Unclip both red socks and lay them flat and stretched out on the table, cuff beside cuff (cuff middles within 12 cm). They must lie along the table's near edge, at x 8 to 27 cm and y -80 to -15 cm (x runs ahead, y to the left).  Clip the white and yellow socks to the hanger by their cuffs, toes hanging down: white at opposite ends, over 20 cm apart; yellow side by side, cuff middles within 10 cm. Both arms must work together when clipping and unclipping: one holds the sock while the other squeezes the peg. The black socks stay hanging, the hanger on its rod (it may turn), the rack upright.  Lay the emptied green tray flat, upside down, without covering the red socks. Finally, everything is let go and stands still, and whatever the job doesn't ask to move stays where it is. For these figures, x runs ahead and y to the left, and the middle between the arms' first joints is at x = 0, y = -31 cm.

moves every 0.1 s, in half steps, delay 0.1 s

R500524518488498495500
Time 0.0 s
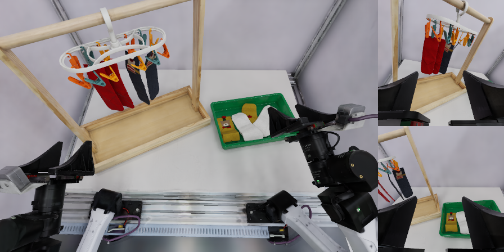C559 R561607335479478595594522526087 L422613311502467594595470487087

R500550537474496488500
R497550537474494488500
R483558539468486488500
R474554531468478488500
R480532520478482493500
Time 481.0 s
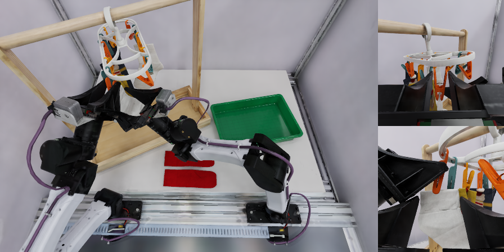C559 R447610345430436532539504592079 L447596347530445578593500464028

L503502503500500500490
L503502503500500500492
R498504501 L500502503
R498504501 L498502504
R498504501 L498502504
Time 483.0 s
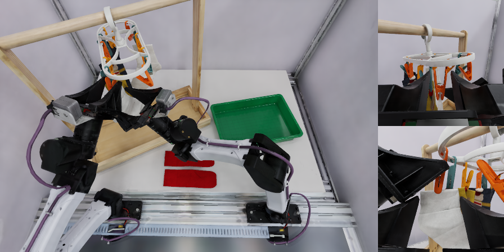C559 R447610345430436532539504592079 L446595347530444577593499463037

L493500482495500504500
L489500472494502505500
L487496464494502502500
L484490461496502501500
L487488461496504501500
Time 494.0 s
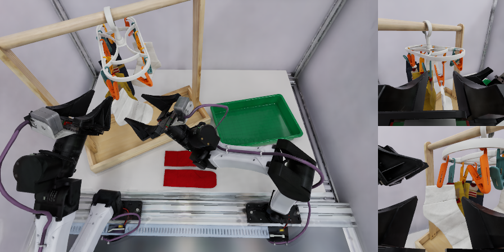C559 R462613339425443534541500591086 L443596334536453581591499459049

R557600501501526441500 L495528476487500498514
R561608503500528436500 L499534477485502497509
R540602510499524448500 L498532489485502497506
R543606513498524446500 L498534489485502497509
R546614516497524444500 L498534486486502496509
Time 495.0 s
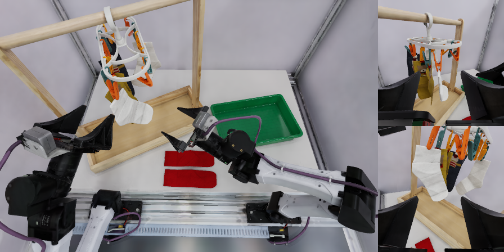C559 R484625336416475548554475581083 L440601326532458585592495462078

R561606518498514449495 L497530484487506498509
R558612515497512447500 L492532488487502498506
R564610513498512446500 L485526497490494501500
R567612510497510444500 L475522508491484502500
R560612508495508446500 L484518512493486504500
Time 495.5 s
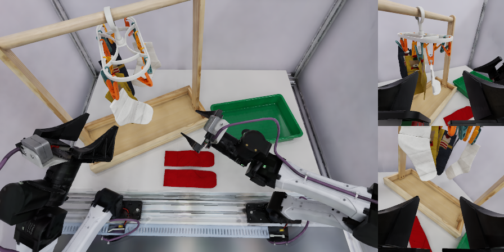C559 R499633338418491556555461574078 L441604322537460584590491457086

R565614507494508444494 L491514508494492502500
R566614506494506444494 L497510505
R561614506494506447494 L504508502
R566614506492506446493 L506508500
R566614503494506444494 L506504500
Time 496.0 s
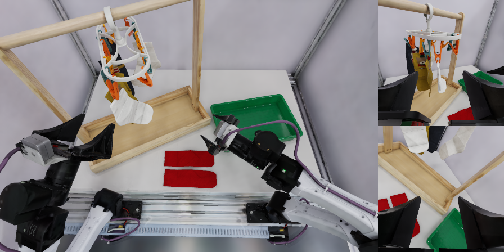C559 R513641339422507562551448569070 L439605323532462587592491462086

R562610504494504447500 L504502499
R566610503492504446500
R569608503492504446500
R564604503491504450500
R567604500491504447494
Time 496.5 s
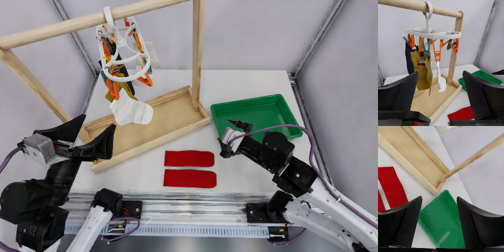C559 R526648340430521568543437565067 L439605323533463587592491461086

R569606501491504447494
R564600500491504450493
R569602501491504450493
R571600499489502448494
R567594500489502454500
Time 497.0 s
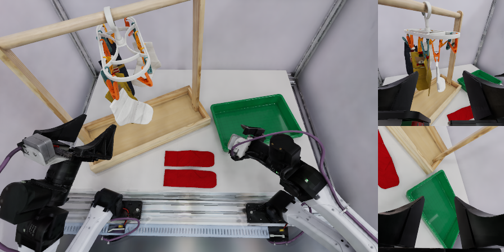C559 R540657341441535573532427561057 L439605323534463586591491460086

R570594498488502452495
R568594496488500452500
R564590497488500455500
R567592498489500454500
R567592498488500452500
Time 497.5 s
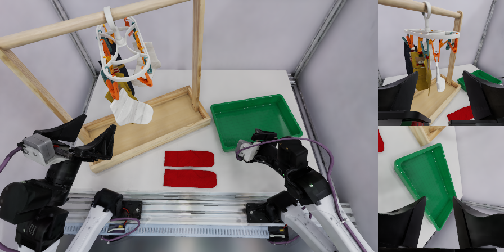C559 R555665342457545578520420557051 L439605323534463586591491460086

R561586497487500458500
R564584497487500458494
R567584498489500457494
R561582497489498460494
R558586500487498461494
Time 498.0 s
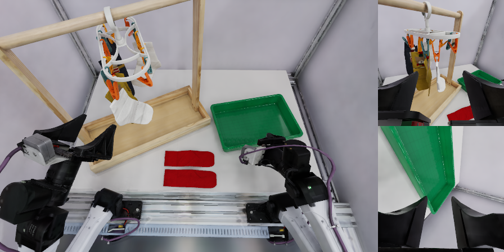C559 R570673342475552582505416555045 L439605323534463587591491461086

R552584505487496464495
R536572505488494474500
R519566515491492481500
R504560523494490487500
R500568527494492490500
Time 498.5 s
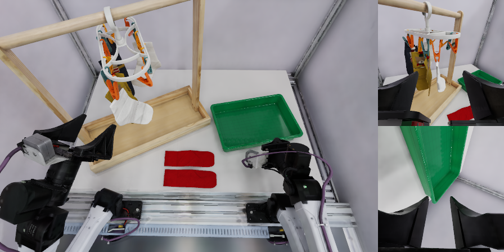C559 R580683343487557581491418557040 L439605323534463587592491461086

R499558520492494494500
R499546520495496497500
R497538518
R497544515
R496550511493498498500
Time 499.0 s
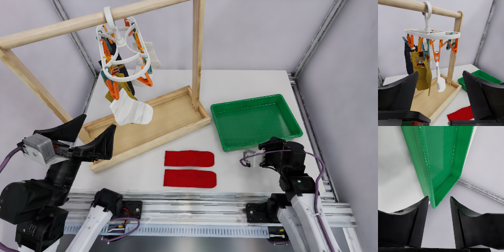C559 R580688347487558581489418557040 L439605323534463587592491461086

R495548510493498498500
R495546510493498498500
R498546510493498498500
R497542505492498499500
R496538501492498499500
